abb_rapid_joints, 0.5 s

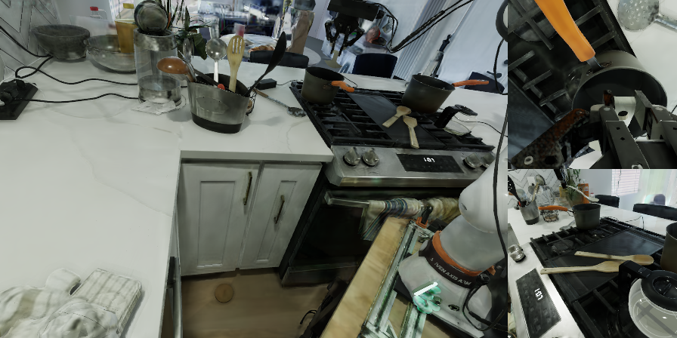R joints -32 14 7 -81 -9 104 49, 595 -330 259, 6 -18 -98, 96 28 1, 22. Camera 221 625 449, 43 -65 -63, -75 -64 15
MoveAbsJ [-32.2,14.2,6.7,-80.9,-9.4,104.4,48.8], vmax, fine, tool0;
g_MoveTo 21.7;

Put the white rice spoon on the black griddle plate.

MoveAbsJ [-33.7,3.7,1.9,-103.9,-18.0,125.0,51.8], vmax, fine, tool0;
g_MoveTo 0.0;
